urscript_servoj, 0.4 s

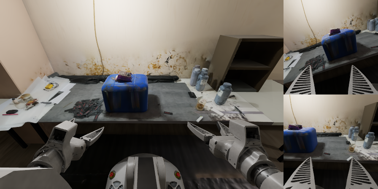R joints -166 -40 20 -165 37 -10 -32, 110 -245 237, 93 3 -36, 3 -100 -1, 119. L joints 154 -16 -4 -167 27 19 -26, 111 259 230, 93 0 -36, -12 -95 -29, 119. Base. Camera -234 24 615, 84 0 -54, 0 -100 0
servoj([-2.8923, -0.6966, 0.3410, -2.8724, 0.6411, -0.1741, -0.5638]) # right
rq_move(2) # right
servoj([2.6928, -0.2803, -0.0664, -2.9080, 0.4658, 0.3338, -0.4478]) # left
rq_move(3) # left
set_base([0.000, 0.000, 0.0000])

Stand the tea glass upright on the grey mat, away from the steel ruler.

rq_move(0) # right
set_base([0.016, -0.011, -0.0010])
